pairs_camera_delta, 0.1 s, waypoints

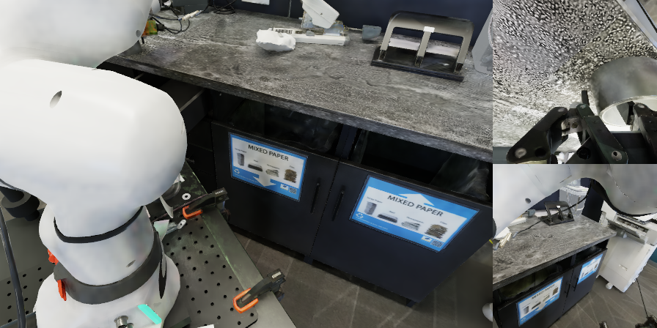R -381 -432 1005, -16 21 96, -96 17 -20, 37. Camera 436, 0 -71 -70

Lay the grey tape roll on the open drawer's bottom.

position x=-1 y=-6 z=+8 rotation rx=+0.7 ry=+0.1 rz=-1.1 grip=-1
